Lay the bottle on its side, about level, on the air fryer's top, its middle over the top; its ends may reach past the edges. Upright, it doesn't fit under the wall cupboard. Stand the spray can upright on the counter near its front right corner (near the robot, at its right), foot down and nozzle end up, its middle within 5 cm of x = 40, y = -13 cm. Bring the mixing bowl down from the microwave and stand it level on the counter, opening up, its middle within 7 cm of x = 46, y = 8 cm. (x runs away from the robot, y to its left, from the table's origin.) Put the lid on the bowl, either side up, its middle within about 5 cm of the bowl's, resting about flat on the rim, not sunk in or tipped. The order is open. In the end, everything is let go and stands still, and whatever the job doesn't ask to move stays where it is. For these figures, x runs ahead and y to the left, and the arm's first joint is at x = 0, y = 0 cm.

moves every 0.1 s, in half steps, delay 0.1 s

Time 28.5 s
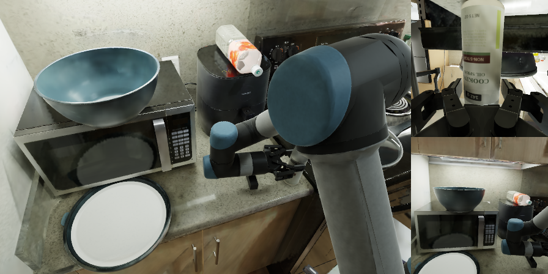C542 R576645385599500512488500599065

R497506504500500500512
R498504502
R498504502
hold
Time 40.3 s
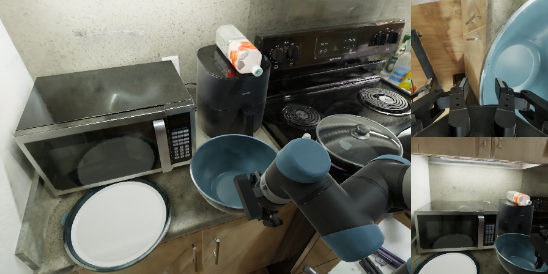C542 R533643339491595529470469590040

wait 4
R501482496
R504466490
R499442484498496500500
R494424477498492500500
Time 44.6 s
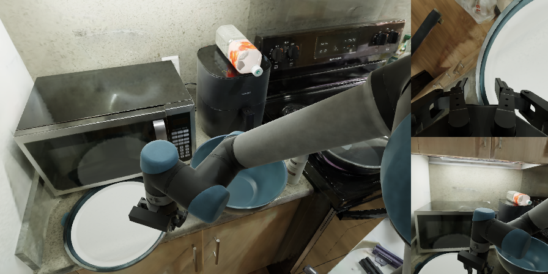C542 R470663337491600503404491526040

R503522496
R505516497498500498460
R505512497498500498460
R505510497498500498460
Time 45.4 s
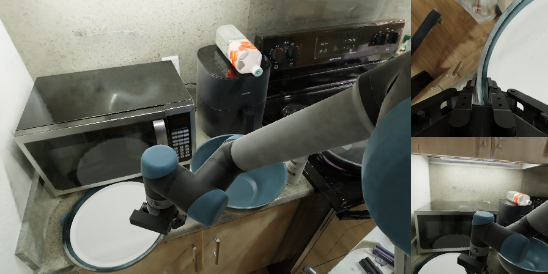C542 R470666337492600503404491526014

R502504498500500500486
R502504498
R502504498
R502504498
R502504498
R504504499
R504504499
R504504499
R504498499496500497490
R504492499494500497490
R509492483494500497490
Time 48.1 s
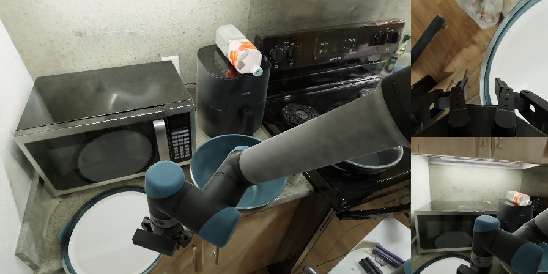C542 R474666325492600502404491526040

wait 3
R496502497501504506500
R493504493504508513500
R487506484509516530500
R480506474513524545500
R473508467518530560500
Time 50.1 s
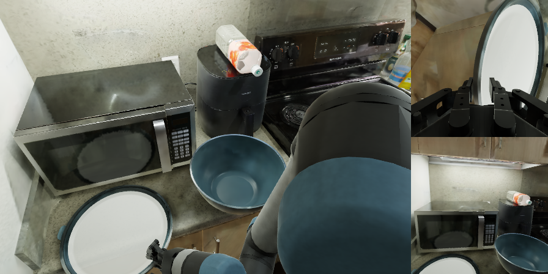C542 R465668316440570539444429542017

R500506500500500500489
R500506500500500498488
R500504500500500500488
hold
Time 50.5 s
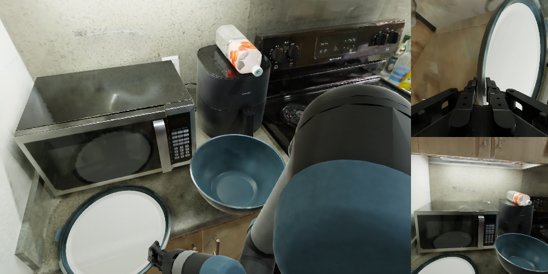C542 R465668316440570539444429542011

hold
R501484496
R501466492
R504456490
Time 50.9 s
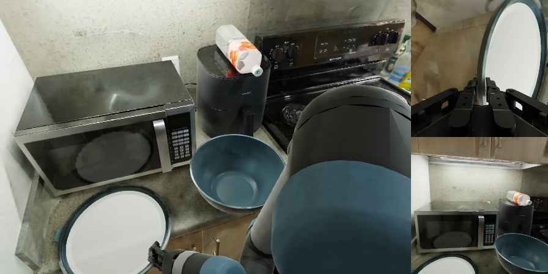C542 R465668316440570539444429542011

R504448487
R504456490
R503468492
R503480496
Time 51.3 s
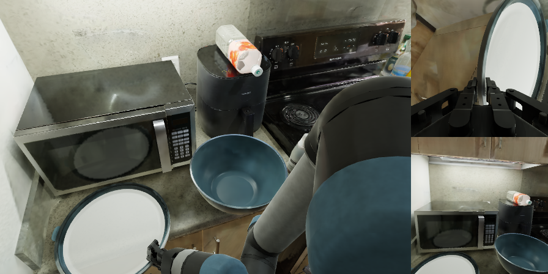C542 R465664314441570539444429542011

R503488496
R502492498
R502492498
R500494500
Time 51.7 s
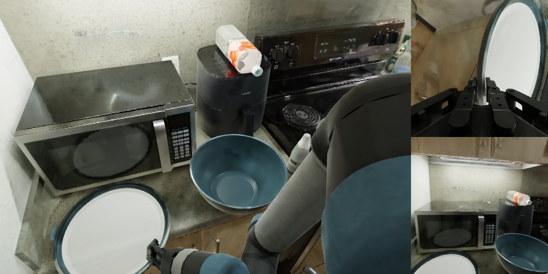C542 R465662314441570539444429542011

R500496500
hold
hold
hold
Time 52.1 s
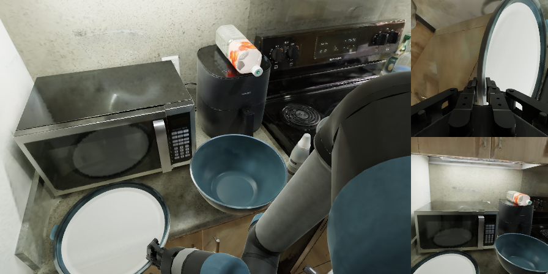C542 R466661314440570539444429542011

hold
R507486497
R515472492496500501490
R533438485
R548410480
R567382475496502501490
R584364472498504502490
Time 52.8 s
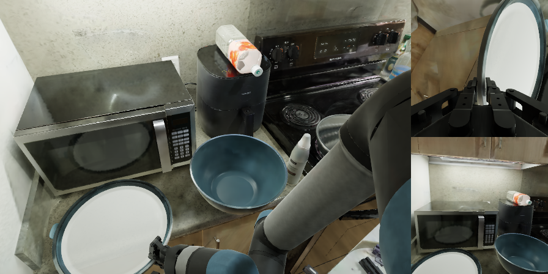C542 R469655312440570538444429543011

R604360473498510500490
R620362476500514500490
R641384479500524500490
R657404482500534500490
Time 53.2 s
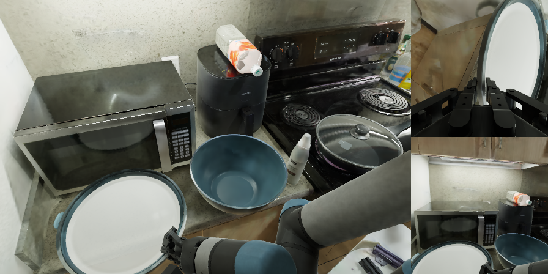C542 R480638309441570540446429546011

R672434488500550500490
R682458494500564500490
R677478510500578500490
R668490524500588500490
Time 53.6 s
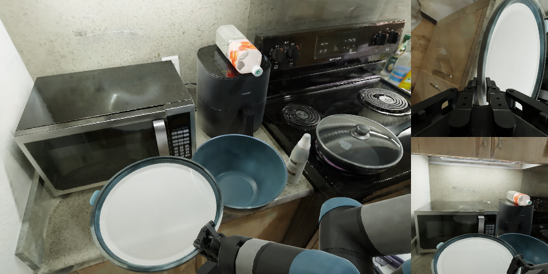C542 R500629307450571550456430555011

R644498551500594500490
R622502573502596500490
R585506599502594500490
R555510619502592500490
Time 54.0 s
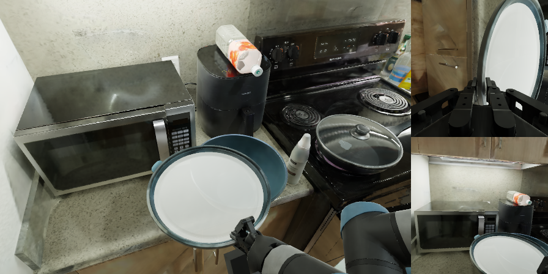C542 R518628313472571564479430568011

R524514620502578500490
R503520612502564500490
R494526586502544500490
R489530563500528500490
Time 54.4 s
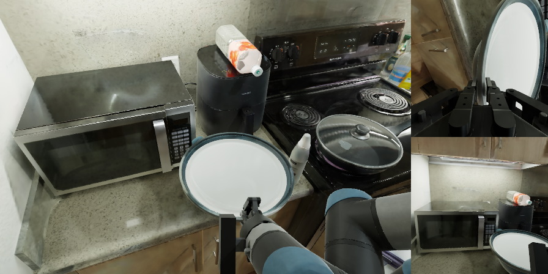C542 R523630326495571570503430571011

R491532539500516500490
R492532525500510500490
R493524515500506500528
R494516509500504500528
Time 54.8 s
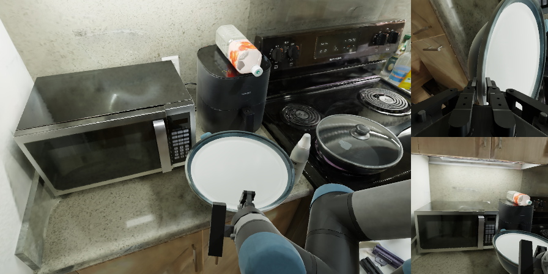C542 R522634331502571571510430570011

R497510506500502500528
R497504506502500500528
R497502504502500500517
R497502504
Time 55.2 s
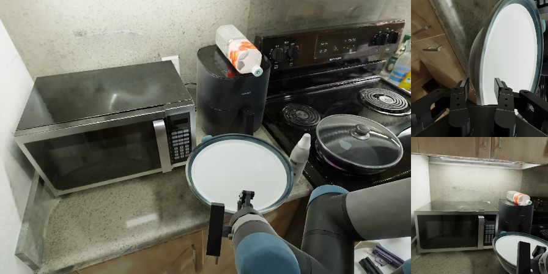C542 R522635332502571571510430570039

hold
hold
hold
hold
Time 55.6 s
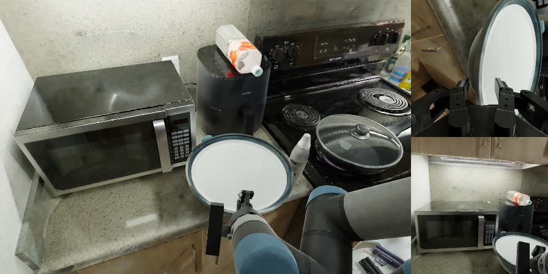C542 R521636332502570571510429570039

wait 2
R500486488
R500472478
R498450461500500500540
R498432449500500500540
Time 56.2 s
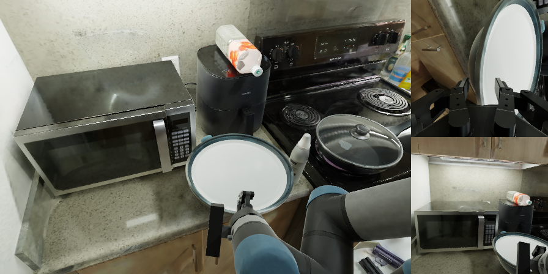C542 R522635331502570571510429570039

R496432449500500500540
R498436453500500502540
R497452467500500502530
R497468479500500502515
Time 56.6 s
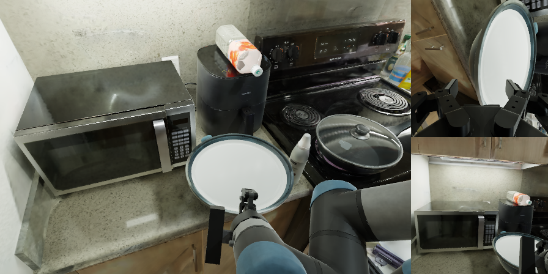C542 R521628326503570571510429570075

R498480488500500502505
R499488494
R498490498
R498492500
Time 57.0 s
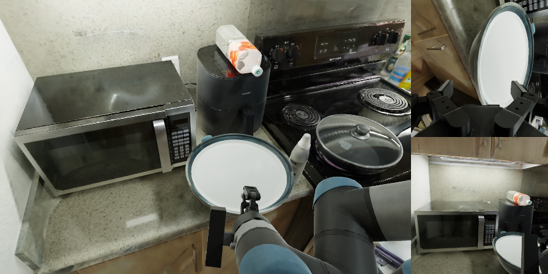C542 R522625324502571571510429570085

R498494500
R498496500
hold
hold
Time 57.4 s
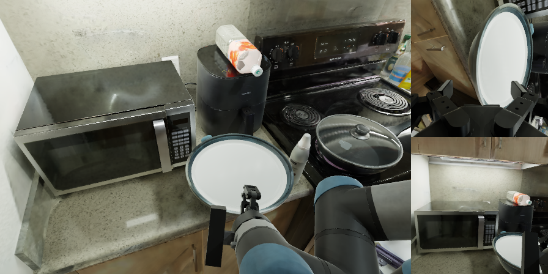C542 R521624323502571571510429570085

hold
hold
hold
hold
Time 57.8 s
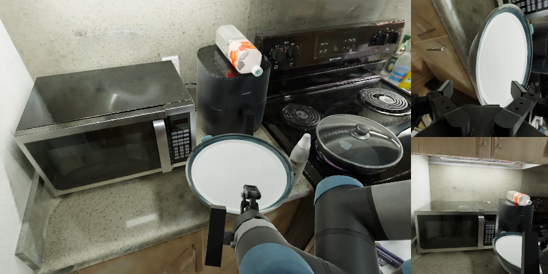C542 R521624323502571571510429570085

hold
hold
hold
hold
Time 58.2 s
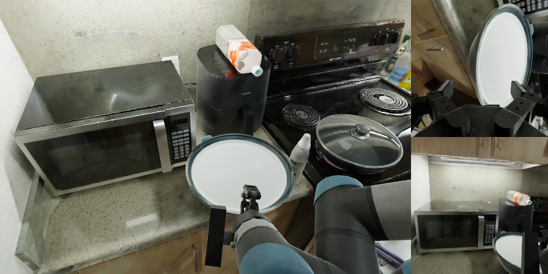C542 R521624323502571571510429570085

hold
hold
hold
hold
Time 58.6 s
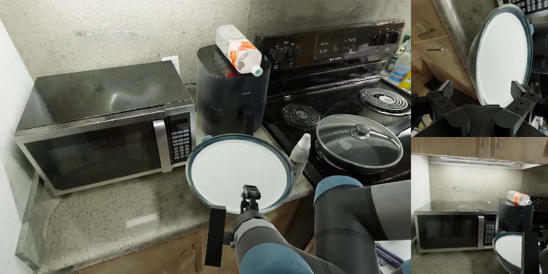C542 R521624323502571571510429570085

done
